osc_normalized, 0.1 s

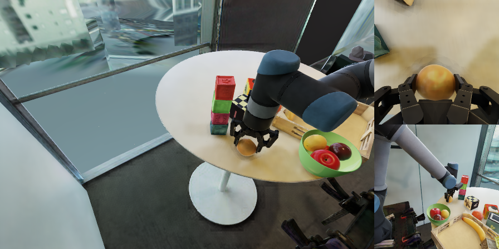R 523 99 35, 0 0 -100, -86 -51 0, 56. Camera 334 467 507, 57 -39 -72, -57 -82 0

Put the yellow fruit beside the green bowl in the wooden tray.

[-0.006, -0.018, 0.085, -0.002, 0.000, 0.005, 0.61]
